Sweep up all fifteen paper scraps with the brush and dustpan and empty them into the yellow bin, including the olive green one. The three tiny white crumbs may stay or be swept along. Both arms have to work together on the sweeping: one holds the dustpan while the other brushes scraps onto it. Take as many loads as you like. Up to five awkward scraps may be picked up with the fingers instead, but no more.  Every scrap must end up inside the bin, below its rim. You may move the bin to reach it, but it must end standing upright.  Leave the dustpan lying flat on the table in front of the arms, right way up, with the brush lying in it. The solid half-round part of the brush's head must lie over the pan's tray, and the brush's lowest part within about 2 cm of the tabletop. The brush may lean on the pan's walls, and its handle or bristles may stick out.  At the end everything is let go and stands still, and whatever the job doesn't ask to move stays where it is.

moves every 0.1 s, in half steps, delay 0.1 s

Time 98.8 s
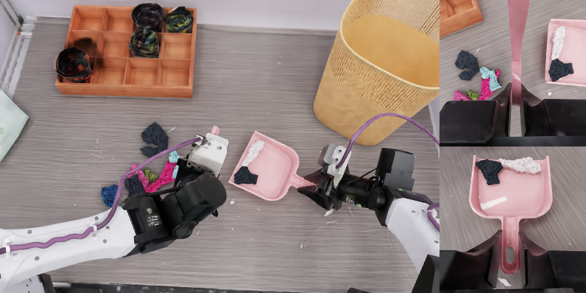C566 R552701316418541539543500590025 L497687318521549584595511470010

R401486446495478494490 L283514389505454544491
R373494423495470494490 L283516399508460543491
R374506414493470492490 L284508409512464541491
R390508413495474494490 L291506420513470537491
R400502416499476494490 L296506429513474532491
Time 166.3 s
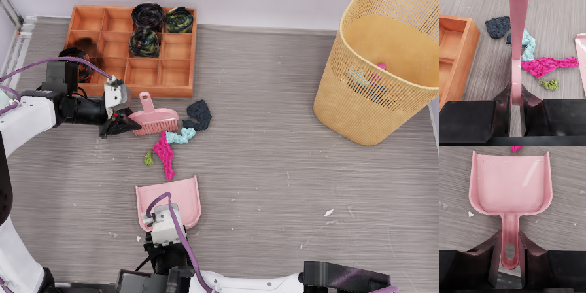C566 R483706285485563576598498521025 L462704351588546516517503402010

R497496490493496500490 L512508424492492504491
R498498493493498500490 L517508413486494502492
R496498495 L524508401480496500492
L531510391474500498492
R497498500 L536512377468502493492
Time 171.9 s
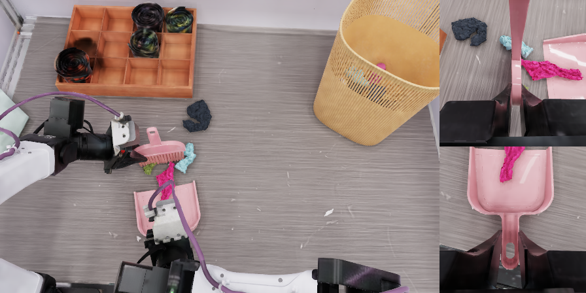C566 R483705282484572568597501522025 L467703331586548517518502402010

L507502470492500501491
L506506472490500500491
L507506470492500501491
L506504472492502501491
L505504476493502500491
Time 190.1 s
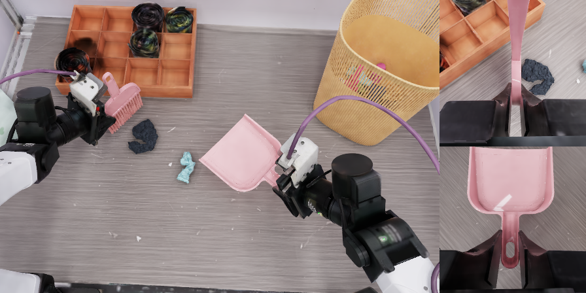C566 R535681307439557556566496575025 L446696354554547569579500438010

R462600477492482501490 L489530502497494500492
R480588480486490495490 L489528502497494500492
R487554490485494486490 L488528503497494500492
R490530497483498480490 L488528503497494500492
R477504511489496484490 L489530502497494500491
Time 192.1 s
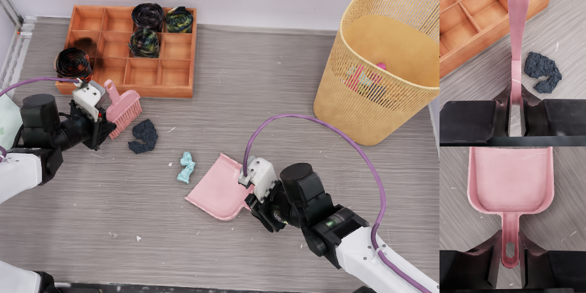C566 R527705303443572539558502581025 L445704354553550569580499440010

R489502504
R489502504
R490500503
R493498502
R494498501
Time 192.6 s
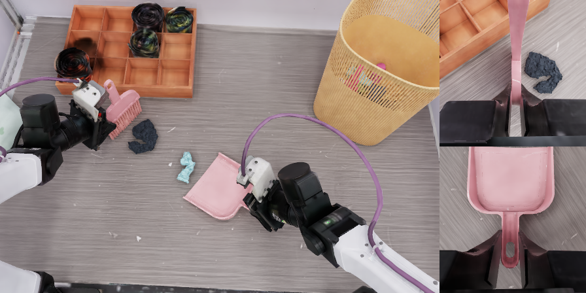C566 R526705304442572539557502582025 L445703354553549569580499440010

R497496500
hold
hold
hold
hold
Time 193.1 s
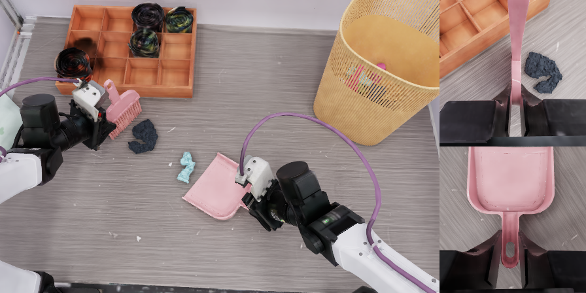C566 R525705304442572538557502582025 L445703354553549569580499440010

hold
hold
R497498500497500498490 L508504496501494498492
R496496502495500494490 L516508492503488500492
R496498502495500494490 L535508479503488500492
R499500502496502495490 L553506465500488500491
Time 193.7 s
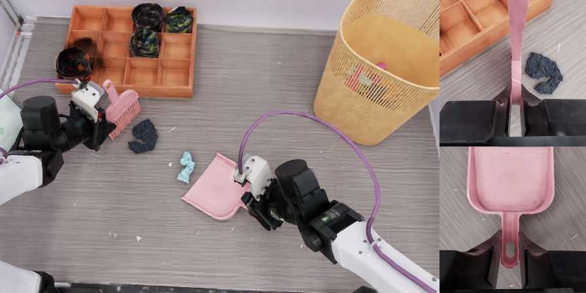C566 R525704304443573537556503582025 L445704354551548571582499443010

R504506501 L567506450497492500491
R506506502 L568506441493494500491
R505504504 L564506440493494500491
R505504504 L562506444494492501491
R503504502 L560506442494492501492
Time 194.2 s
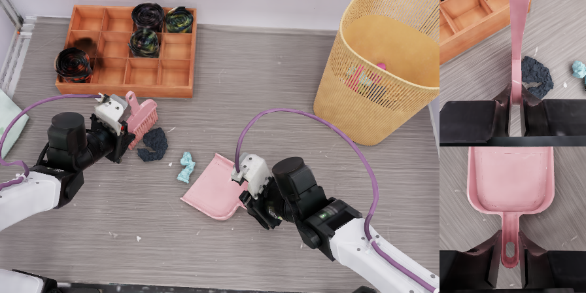C566 R524704304443574536556503583025 L458704346550547573583500444010

R504504501 L560506442494492501491
R503504500 L559506444494492501491
R503504500 L559506444496492502492
R501504498 L555506446496494502491
R501504498 L550504450496494502492
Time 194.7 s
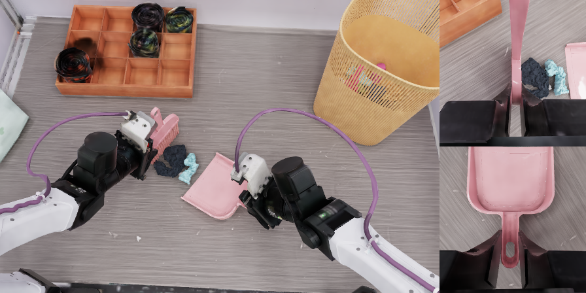C566 R525704304444574536557502582025 L472704337550548572582499443010

R501504498 L543504452496494502492
L546504452496496502492
L543504452495496504492
L546502452496498502492
L558500446493502500492
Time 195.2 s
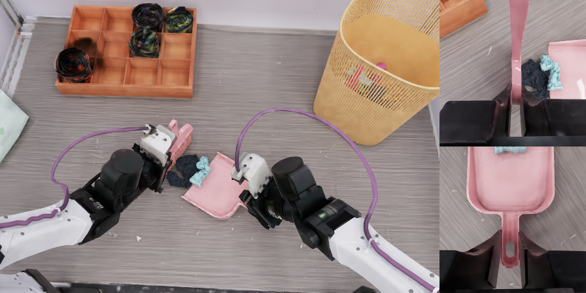C566 R525705304445575537558503582025 L479704331546548575585503447010

L566498442491506496492
L579496437489512492492
R495496504 L593492432488518489492
R492494507505498504490 L602488429486526485492
R489490512506498505490 L612484426486532482492
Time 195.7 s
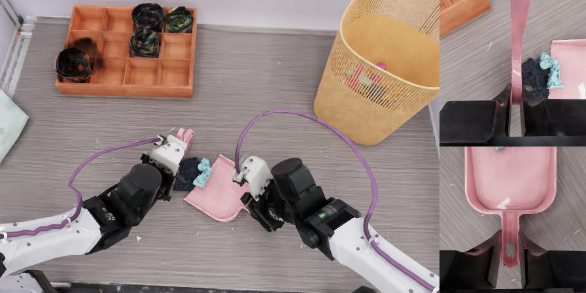C566 R527706303447578534558504581025 L481704327536548580588512454010

R484484515510496507490 L606484434484534478492
R480478520513496510490 L601484438483534475492
R477474525513496512490 L594486443483534472491
R475472527515496514490 L593486445483532472491
R474472528515496514490 L592484446483532472491
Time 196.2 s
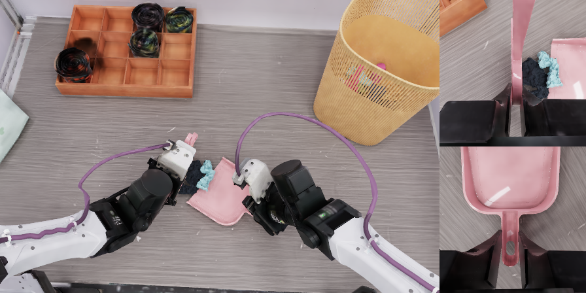C566 R528708301450581532559504581025 L484704325534549580587515453010

R474472528515496514490 L592484446483532472491
R474472528515496514490 L592484446483532472491
R473472530516496515490 L592486446483532472491
R471470529516496515490 L592486446484532471491
R471470529516496515490 L592486446484532471491
R486478519511496506490 L585488449484538471491
R497488510504498498490 L580490452484546471491
R506490502500498487490 L559494464486548472491
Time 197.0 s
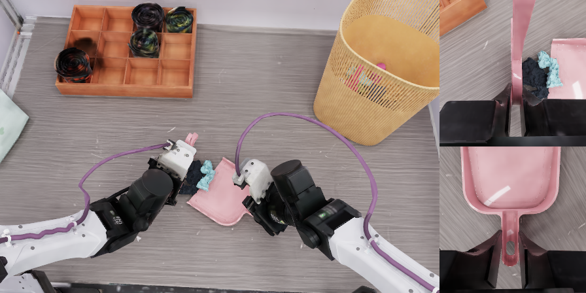C566 R529708300451581531559504581025 L484704325535549580587515453010

R512490497496496482490 L535500476486548472491
R508488499496496482490 L507502488488540476491
R506488499496494485490 L482504497490530483491
R498488503500494490490 L474502501493518492491
R494488505504494495490 L468498503496506499491
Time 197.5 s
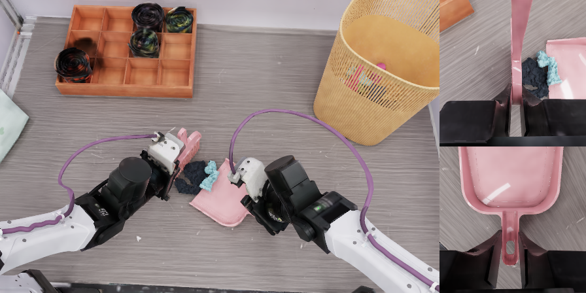C566 R529707300457586528559503581025 L483704327551548571581500442010

R495492504504494498490 L476498499
R499492502 L485500494498502506491
R499494502 L492500491499504504491
R500494503 L493500492501504506491
R500494503 L495500494501504506491
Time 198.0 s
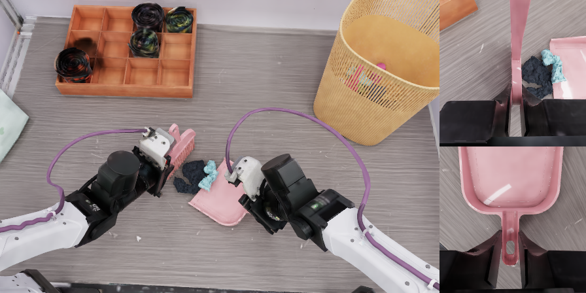C566 R529706300458586528558502581025 L480704328552548570581498442010

R500494503 L495500494501504506491
R500494503 L495500494
R500494503 L496500495
R499494502 L497500498
R499494502
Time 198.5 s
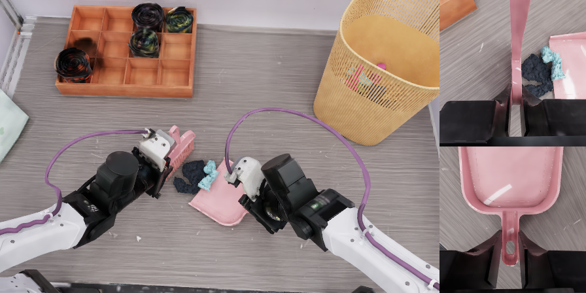C566 R529706301458586528557501582025 L480703327552549570580500440010

R499496502
R499496502
R498496503
R499496502
R499496502
R498496503
R499496502
R499496502
R499496502
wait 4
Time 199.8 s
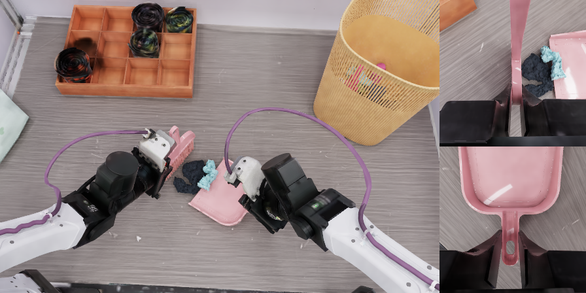C566 R529705301458586528557501582025 L480703327552549569580500440010

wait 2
R512502487495500494490
R526502475490500487490
R528500476490500487490
R525498483492500487490
R516504492496500492490
R508510499
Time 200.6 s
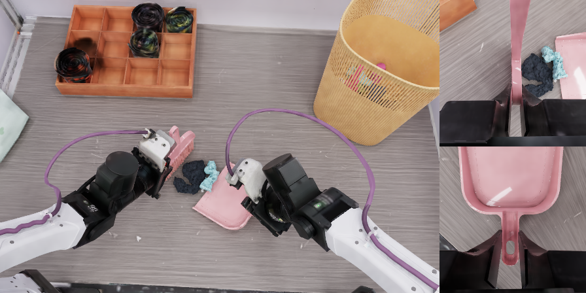C566 R531704298461589525557501582025 L480703327552549569580500440010

R506512499
R506512499
R506512499
R506512499
R504512498
R504512498
R502510497
R502508497
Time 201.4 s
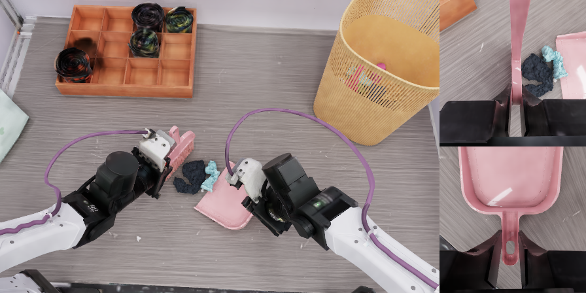C566 R532705299462589525557501582025 L480703327552549569580500440010

R502508497
R504506495
R504506495
R504504495
R504504495
R504504495
R504504495
R504504495
R504504495
R504504495
R504504495
R504504495
R502502497
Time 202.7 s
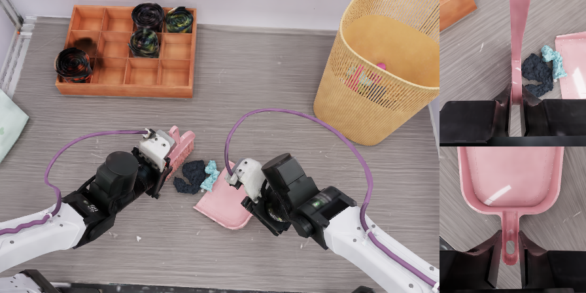C566 R532705299462589525557501582025 L480703327552549569580500440010

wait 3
L505500496
L512500494
L512500494
L514500491
L520500490
L521500488
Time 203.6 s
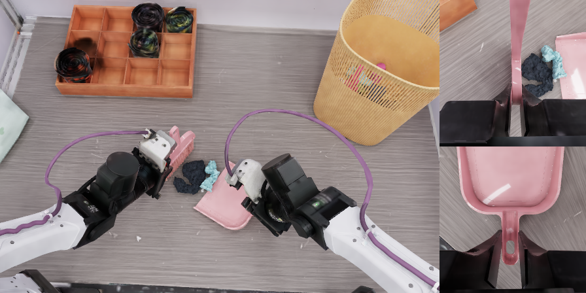C566 R532705299463589525557501582025 L480703327552549570580500440010

L524500488
L523500489
L523500489
L524498491
L527498490
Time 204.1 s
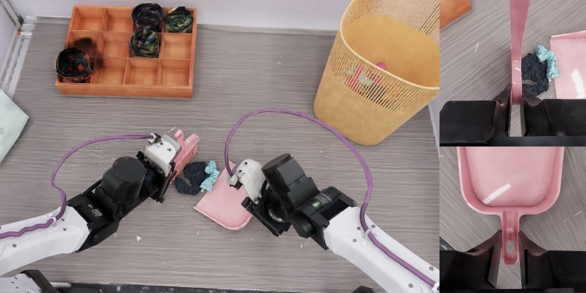C566 R532705299463589525557501582025 L482703325552549570580501440010

L527498490
L530498490
L530498490
L529498491
L530496490
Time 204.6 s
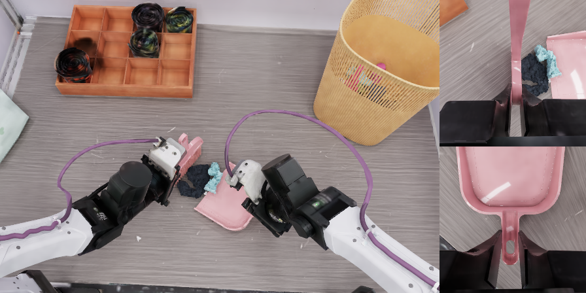C566 R532706298463590524557501582025 L485704323552549570580501440010

L530496490
L528496489
L500500500500500500491
L500500500
hold
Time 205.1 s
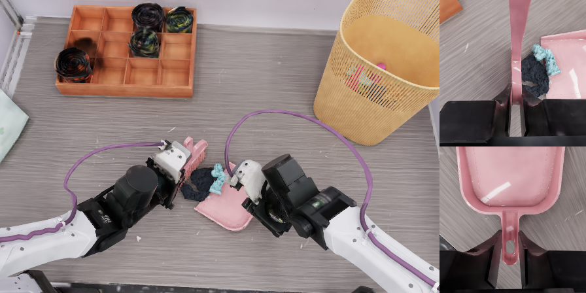C566 R532706298463590524557501582025 L487704322552549570580501440010

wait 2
L506498495
L512496494498502499492
L516496492
L520496490
L521496488498500496492
L524496488
L526494489
L524494491
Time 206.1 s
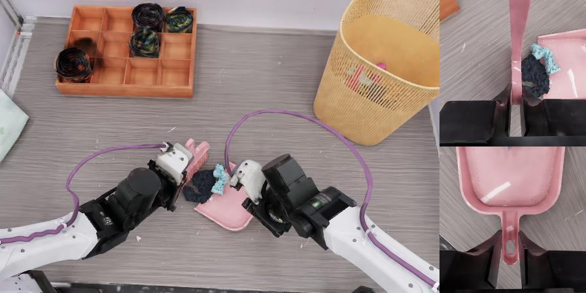C566 R532706298463590524557501582025 L488704320552549569580500440010

L526494492498500496492
L528494493
L526494495496498495491
L529494494
L529494494496498495491
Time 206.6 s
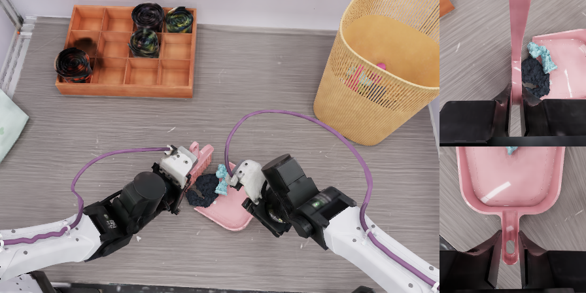C566 R532706298463590524557501582025 L491704319553549569580499440010

L526494495
L528494493
L526494492498500496491
L526494492
L526492492
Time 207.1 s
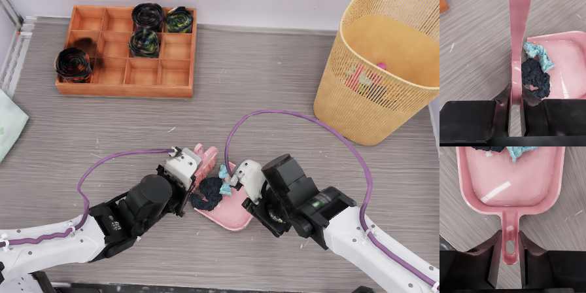C566 R532706298463590524557501582025 L493704317553550569580497440010

L529492491496500495491
L528492493
L528490493
L527490490
L526490492
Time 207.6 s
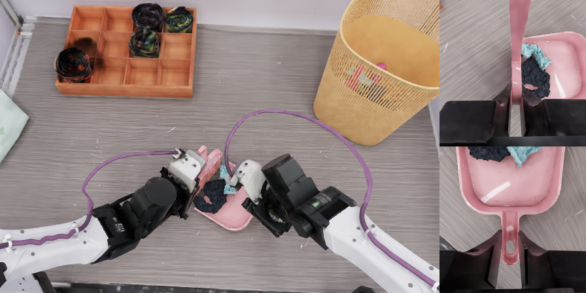C566 R532706298463590524557501582025 L496704316554550568579496439010

L528488493499498494492
L526488495499498494492
L525488496499498494492
L522488497
L520488500
